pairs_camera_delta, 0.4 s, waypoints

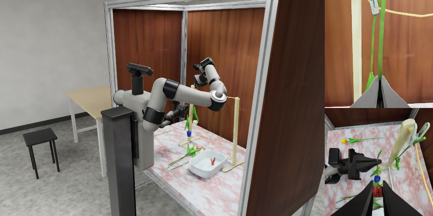R 222 -140 1555, -33 46 82, 88 -18 45, 12. L 179 -11 1685, 81 -43 39, 54 31 -78, 3. Base. Camera 895, 0 -94 -34

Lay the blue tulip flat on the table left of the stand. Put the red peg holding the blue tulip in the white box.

R: position x=+15 y=+77 z=-24 rotation rx=-3.3 ry=+2.5 rz=-1.0 grip=-12 | L: position x=-51 y=+33 z=+80 rotation rx=-9.5 ry=-5.9 rz=+10.4 grip=-3 | base forward=+0 left=+0 turn_left=+0.0
